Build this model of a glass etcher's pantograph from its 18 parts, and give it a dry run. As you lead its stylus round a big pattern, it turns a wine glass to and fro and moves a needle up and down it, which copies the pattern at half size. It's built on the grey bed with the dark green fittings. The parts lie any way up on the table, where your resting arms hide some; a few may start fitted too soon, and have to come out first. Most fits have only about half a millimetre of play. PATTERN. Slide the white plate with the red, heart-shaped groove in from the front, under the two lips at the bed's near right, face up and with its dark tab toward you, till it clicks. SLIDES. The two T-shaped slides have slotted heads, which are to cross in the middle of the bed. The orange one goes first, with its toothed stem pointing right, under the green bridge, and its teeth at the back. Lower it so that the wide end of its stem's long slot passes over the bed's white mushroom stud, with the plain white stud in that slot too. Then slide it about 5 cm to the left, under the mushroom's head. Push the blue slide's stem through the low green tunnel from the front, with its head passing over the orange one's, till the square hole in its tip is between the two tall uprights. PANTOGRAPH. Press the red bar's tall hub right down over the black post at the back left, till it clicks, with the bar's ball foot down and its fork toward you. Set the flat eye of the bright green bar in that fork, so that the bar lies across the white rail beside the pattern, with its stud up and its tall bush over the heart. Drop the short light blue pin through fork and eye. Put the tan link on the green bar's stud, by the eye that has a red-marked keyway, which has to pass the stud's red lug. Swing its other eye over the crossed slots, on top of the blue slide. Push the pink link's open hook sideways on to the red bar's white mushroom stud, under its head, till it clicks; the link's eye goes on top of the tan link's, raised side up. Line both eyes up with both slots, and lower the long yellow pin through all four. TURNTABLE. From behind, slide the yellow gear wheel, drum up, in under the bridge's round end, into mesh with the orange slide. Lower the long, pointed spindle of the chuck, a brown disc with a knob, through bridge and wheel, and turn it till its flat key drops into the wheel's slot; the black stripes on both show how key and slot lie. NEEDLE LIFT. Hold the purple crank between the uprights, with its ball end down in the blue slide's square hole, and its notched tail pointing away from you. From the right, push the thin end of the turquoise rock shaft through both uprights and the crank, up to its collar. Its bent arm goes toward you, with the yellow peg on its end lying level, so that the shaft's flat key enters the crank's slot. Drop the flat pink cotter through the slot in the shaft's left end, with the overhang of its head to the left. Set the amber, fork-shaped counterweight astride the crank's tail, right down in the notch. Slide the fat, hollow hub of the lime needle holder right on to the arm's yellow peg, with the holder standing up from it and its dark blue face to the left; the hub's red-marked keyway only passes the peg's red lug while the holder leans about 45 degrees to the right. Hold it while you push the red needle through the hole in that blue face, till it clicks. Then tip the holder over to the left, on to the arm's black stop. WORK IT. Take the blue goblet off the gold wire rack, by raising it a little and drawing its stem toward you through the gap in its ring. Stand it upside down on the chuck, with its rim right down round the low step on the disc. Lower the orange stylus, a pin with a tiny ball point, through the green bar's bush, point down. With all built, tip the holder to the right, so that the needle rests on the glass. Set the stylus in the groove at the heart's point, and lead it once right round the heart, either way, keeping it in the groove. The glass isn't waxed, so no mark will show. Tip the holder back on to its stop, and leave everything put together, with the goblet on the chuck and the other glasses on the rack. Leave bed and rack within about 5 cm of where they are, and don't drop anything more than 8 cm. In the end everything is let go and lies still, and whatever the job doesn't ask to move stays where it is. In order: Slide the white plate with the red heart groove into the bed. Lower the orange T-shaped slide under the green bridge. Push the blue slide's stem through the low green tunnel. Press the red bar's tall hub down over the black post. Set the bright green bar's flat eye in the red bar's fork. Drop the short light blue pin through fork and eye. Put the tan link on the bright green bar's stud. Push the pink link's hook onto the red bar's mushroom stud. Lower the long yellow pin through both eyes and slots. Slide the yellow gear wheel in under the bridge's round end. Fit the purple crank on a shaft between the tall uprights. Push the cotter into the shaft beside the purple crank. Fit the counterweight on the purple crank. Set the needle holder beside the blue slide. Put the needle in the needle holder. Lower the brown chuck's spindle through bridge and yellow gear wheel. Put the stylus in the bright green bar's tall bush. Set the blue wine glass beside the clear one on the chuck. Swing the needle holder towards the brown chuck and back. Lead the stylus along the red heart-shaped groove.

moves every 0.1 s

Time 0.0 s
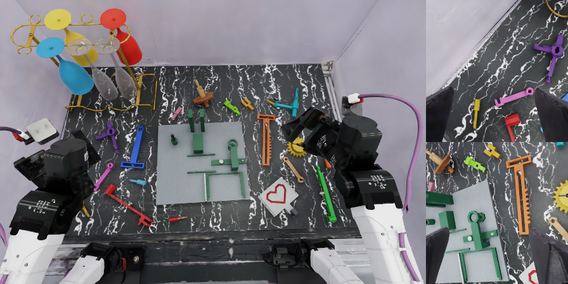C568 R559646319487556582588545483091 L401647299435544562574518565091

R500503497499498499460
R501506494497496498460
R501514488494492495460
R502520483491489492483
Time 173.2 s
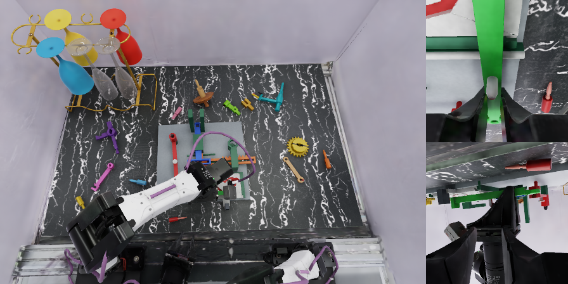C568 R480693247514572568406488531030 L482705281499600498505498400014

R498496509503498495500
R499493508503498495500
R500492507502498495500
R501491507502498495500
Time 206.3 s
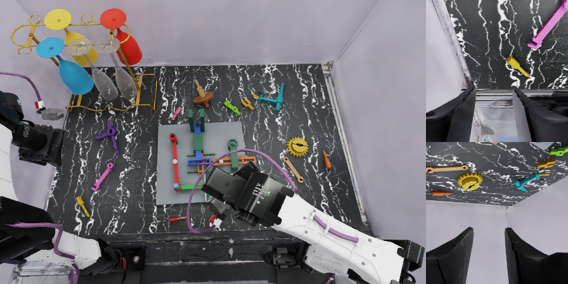C568 R531656289515589542437476573037 L379672302496600507600504492042

R530513506496512505500
R529513507497512506500
R528514507497511507500
R533518509496513507500
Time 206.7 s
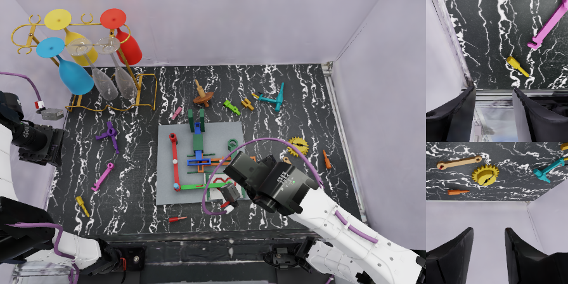C568 R543657292517590539451473583037 L379672302496600507600504492042

R538518512496515508500
R535519513496515509500
R525519511496512508500
R524522512497513509500
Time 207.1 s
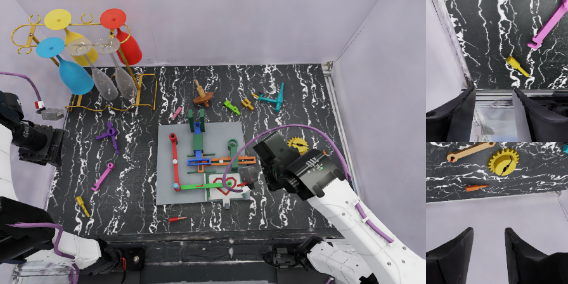C568 R557659297519592534471472592037 L379672302496600507600504492042

R524524514497515510500
R516521510497511508500
R516522512498513509500
R513525513498514510500
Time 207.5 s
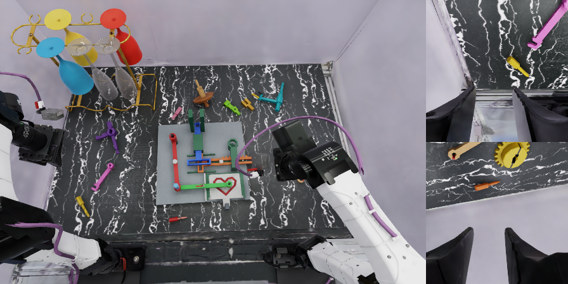C568 R565662300518593531488470595037 L379672302496600507600504492042

R515530514497519512500
R518534515496524512500
R511535515497525513500
R506536514498525514500
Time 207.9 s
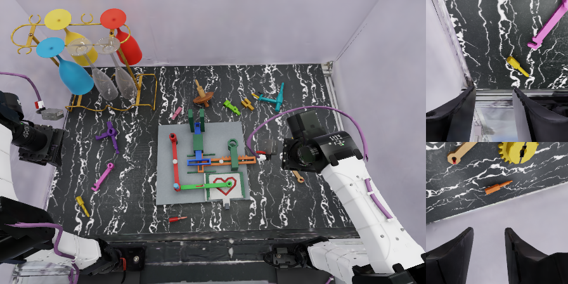C568 R572668304517595525513473595037 L379672302496600507600504492042

R502535513499526514500
R500535513499526514500
R497535512498527514500
R495535511498528515500
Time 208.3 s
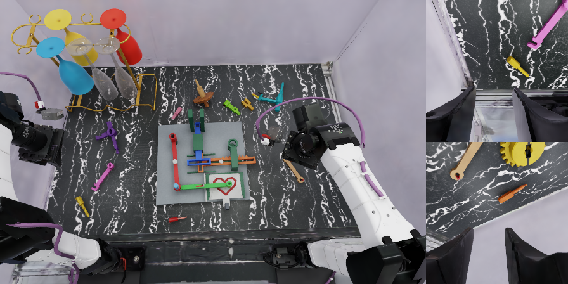C568 R575675307515597519539476589037 L379672302496600507600504492042

R493533511499528515500
R491531512501528515500
R489530513501528514500
R488528512501526513500
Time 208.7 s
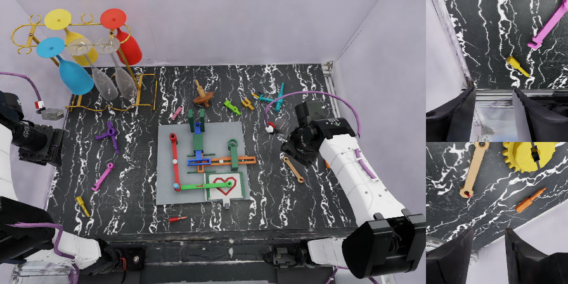C568 R575682309510598515562482576037 L379672302496600507600504492042

R489523510501520511500
R490520510501518510500
R490518509501516510500
R491519508500515509500
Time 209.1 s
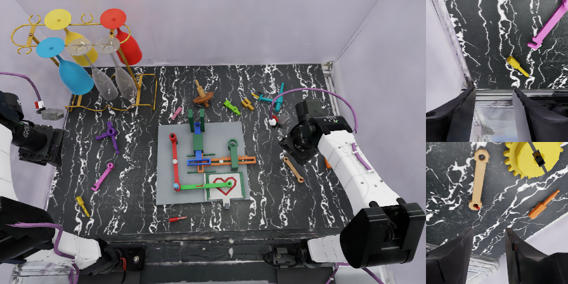C568 R574686310507599514575486564037 L379672302496600507600504492042

R491519508500514509500
R491517508500513509500
R491515507501510508500
R492514507500509507500
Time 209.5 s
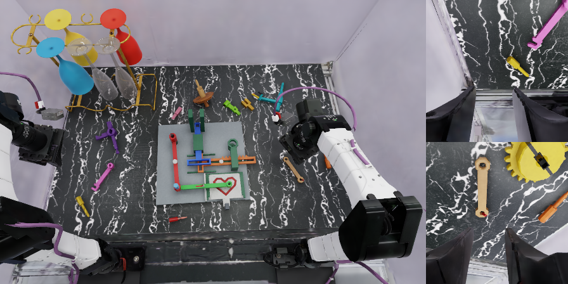C568 R573688311504599514582489555037 L379672302496600507600504492042

R492514506500508507500
R493513505500506506500
R494512505500504505500
R494510505500502504500
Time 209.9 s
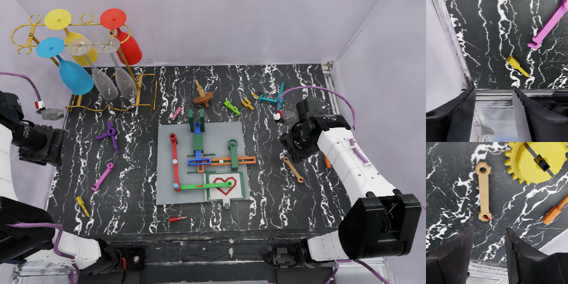C568 R572689312503599514585490551037 L379672302496600507600504492042

R494510504500502504500
R494510503500501504500
R494510503500501504500
R495510502499501504500
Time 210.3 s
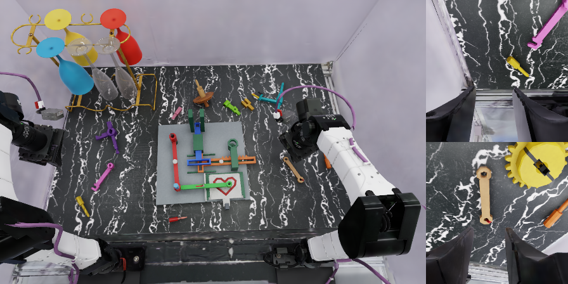C568 R572690313502599515586491550037 L379672302496600507600504492042

R497508500499501503500
R498506498
R500503497
R500501497
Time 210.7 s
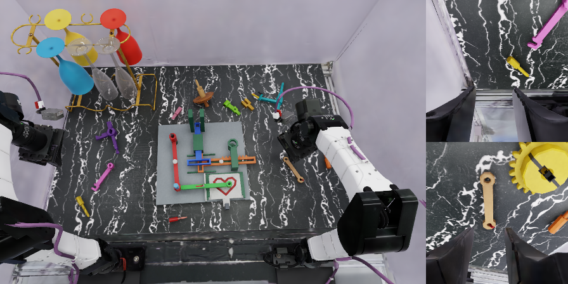C568 R571691313499599514586493550037 L379672302496600507600504492042

R501499498
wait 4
R500506499499499499500
R500514499
R500523499497500500500
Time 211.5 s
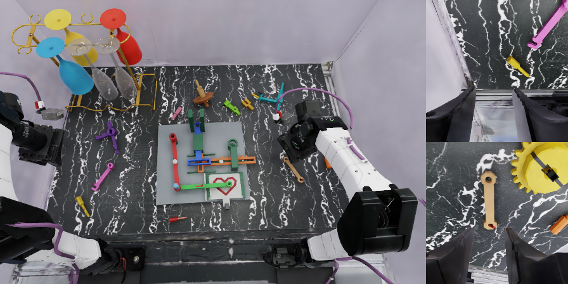C568 R571693312499599513587494550037 L379672302496600507600504492042

R500530501
R500524504
R500521504498500500500
R500517506498500500500
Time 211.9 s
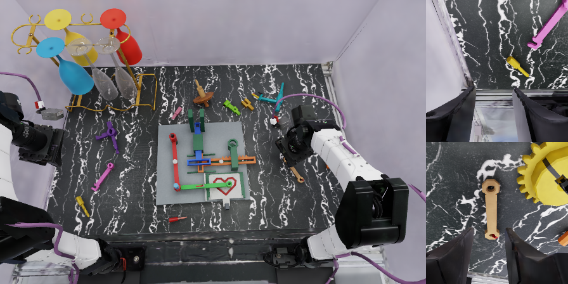C568 R571700312500600509587496550037 L379672302496600507600504492042

R500518505497500500500
R500519504496500500500
R500513504
R500511504498500500500
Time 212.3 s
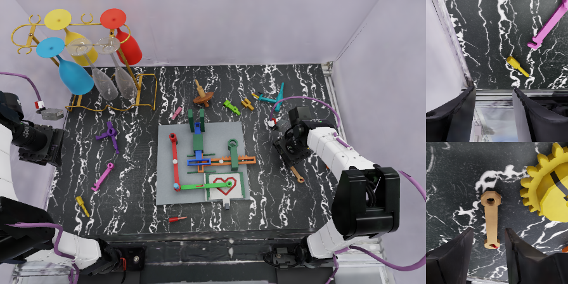C568 R571705312500600505587498550037 L379672302496600507600504492042

R499509505498500500500
R499510505497500500500
R499508505
R499507506498500500500
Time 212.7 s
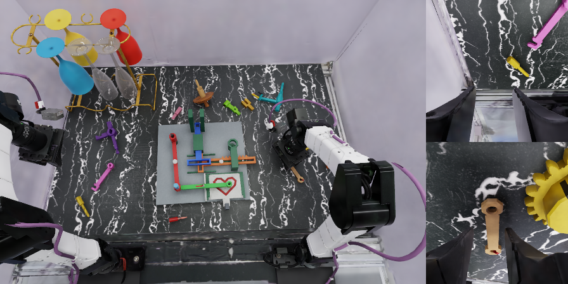C568 R571709311500600501587500550037 L379672302496600507600504492042

R499505508
R499503509
R499501508
R499499508
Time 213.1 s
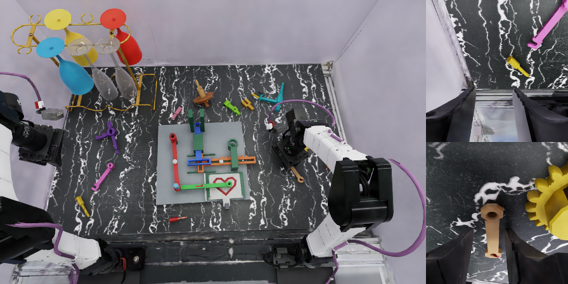C568 R571710311500600500587500550037 L379672302496600507600504492042

R499499508
R499499508
R499499508
R499499507
R499499505
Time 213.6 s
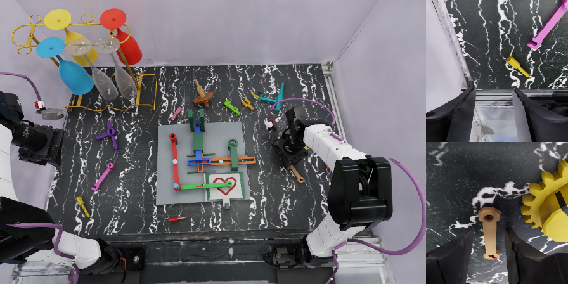C568 R571710313500600501587499550037 L379672302496600507600504492042

hold
hold
hold
hold
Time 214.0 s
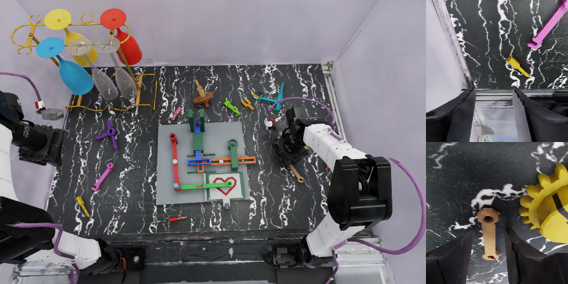C568 R571710313500600501587499550037 L379672302496600507600504492042

R500500499499500500464
R500500499499500500464
R500500499499500500477
R500500499499500500487
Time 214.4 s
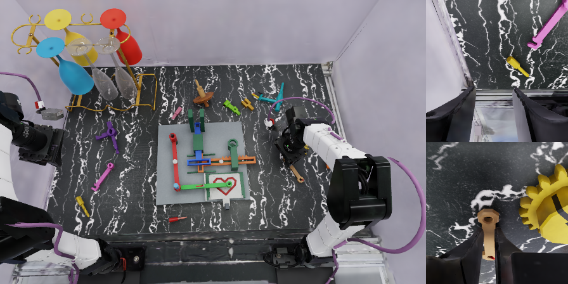C568 R571710313500600501587499550014 L379672302496600507600504492042

R500500499499500500487
R500500499499500500487
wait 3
R500492499 L507498499501501497500
R500485499 L514496498501501494500
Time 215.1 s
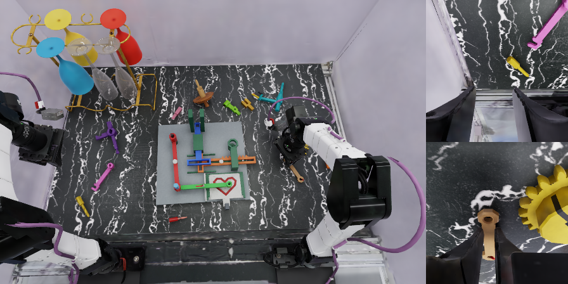C568 R571709313500600500587500550014 L379672302497600507600504492042

R495478498503502502490 L528491496502502489500
R491475497507505504490 L541487494504502484500
R491477496507505504490 L539486495504502485500
R488476496510507505490 L545482495506501483500
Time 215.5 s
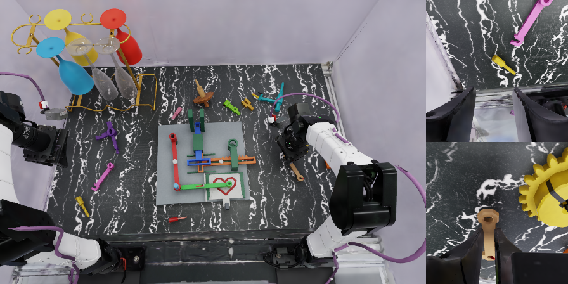C568 R570704314497600505589500546014 L385670301506599508599495490042

R485480494511508507490 L550482493506501481500
R482483491511510508490 L554482492505501479500
R478481494513510510490 L559482490505502477500
R476480500515510512490 L560481490505502475500
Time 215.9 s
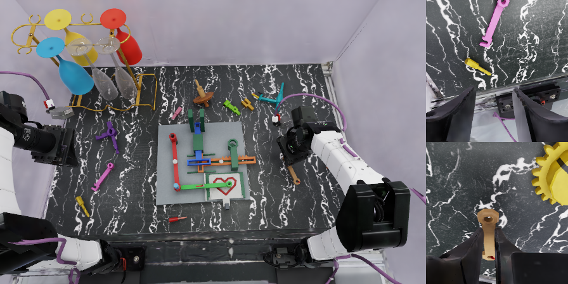C568 R566698311492599513592503538014 L397666300521597513597480488042

R476481502515510512490 L559482490504501475500
R476481501515510513490 L560481490504501475500
R475481501515509514490 L561481490505501475500
R475481501515509514490 L561480490505501475500
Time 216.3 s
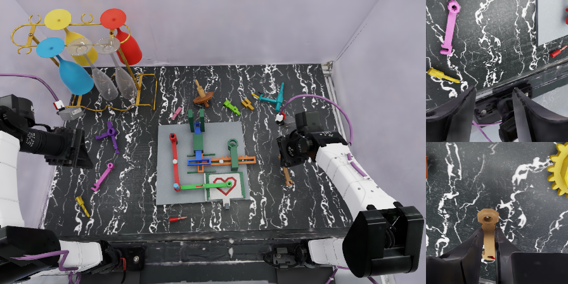C568 R560693309483595525595510529014 L411662298539591516592464485042

R474480502515508515490 L560478490505501474500
R474479504515508516490 L560477491505501474500
R474479504514507516490 L559478491504501474500
R474478504514507517490 L559478491504501474500
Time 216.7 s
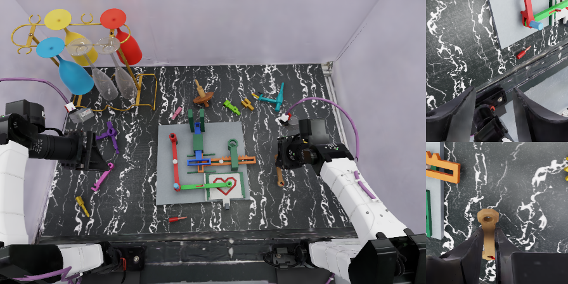C568 R555688308473589536596519522014 L425657295555582518583448482042

R473478503514506518490 L559476493505501474500
R473478503513505518490 L557476495506501474500
R472477503513504519490 L556475497507501474500
R472476504513504519490 L556475498507501473500
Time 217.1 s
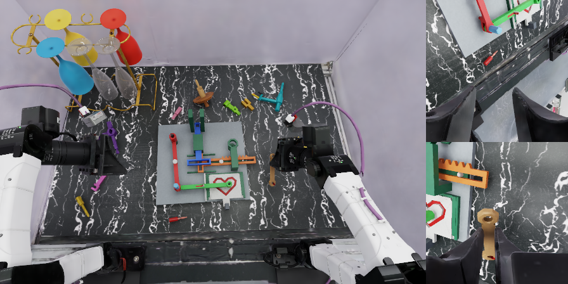C568 R549683307463581545593532518014 L440653292569570519572434479042

R472476503513503519490 L554474498507501473500
R472475502512503520490 L554473498507501473500
R471474503512502521490 L554471499508501473500
R472474503512501521490 L553470499508502473500
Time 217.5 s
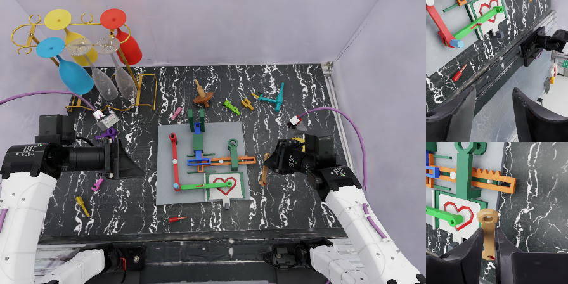C568 R543678306453571552587546516014 L454650289581555521559423476042

R471473502512500521490 L553469500508502473500
R470470502512499522490 L552467500508502473500
R471470502512498521490 L547469501507503474500
R468467501512497524490 L547466501508503474500
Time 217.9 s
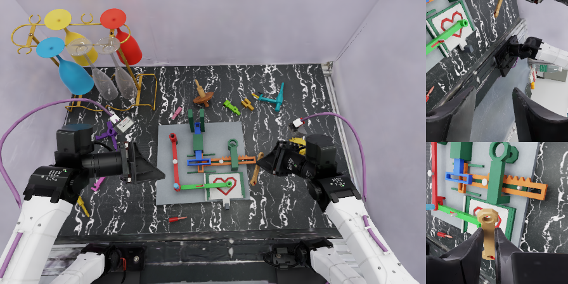C568 R536672305442559556578560517014 L468646288590538523543414473042

R466464499512496526490 L547464501509503474500
R472470500510496521490 L536469501508503479500
R471465499511495522490 L531468500509503481500
R469462499511494524490 L528468501509502482500
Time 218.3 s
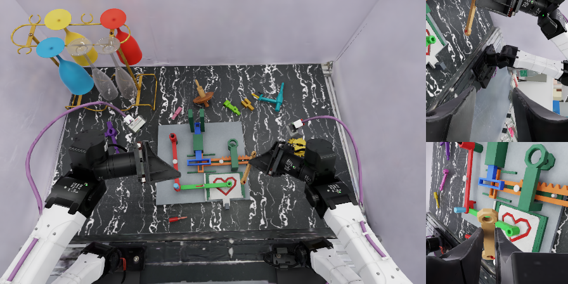C568 R529667304431545556564574520014 L478642288595521522527408471042

R464459496511491527490 L526473499509502484500
R461455494510489529490 L524476497508502486500
R461451494510487530490 L514479501508500490500
R461452493509486529490 L508483503507499493500
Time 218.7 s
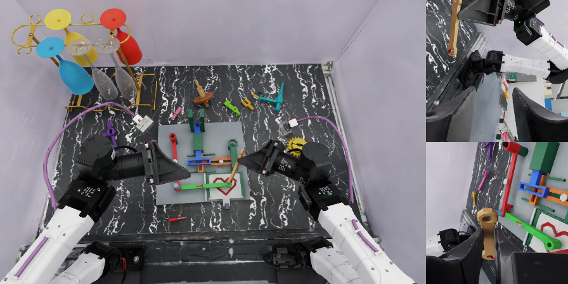C568 R519658303418525551543587526014 L484638287597511521518407468042

R462453490508484528490 L504488502506499495500
R463451488509483528490 L503492501505500496500
R464450487509482526490 L503494500505500497500
R468452486509482524490 L503495499505501497500
